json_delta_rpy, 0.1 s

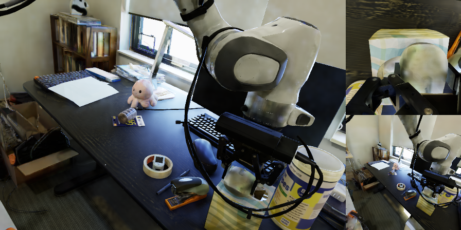R 497 -372 144, -2 1 -100, -9 100 1, 63. Camera 59 -482 483, 72 54 -43, 65 -75 15

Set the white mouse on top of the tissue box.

{"arm": {"position": {"x": 0.1, "y": -0.3, "z": 0.0}, "grip": 0.27}}
